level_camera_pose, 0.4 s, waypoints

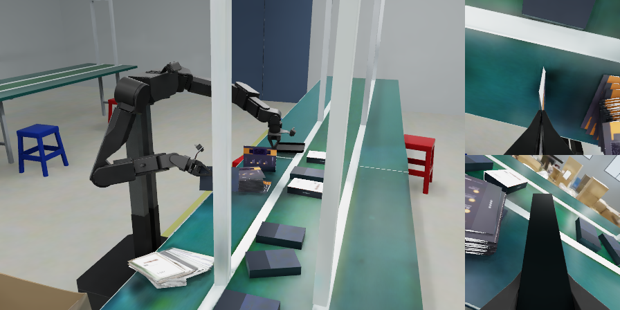R -98 700 1676, 93 32 -20, -4 -44 -90, 30. L 215 687 1999, 1 99 10, -16 10 -98, 1. Camera 832, 0 34 94, 100 0 0
R476675669593532480496456410030 L554672750501599510484510402001

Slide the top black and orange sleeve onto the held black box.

R476675669593532480496456410000 L554671749502599512482513402000
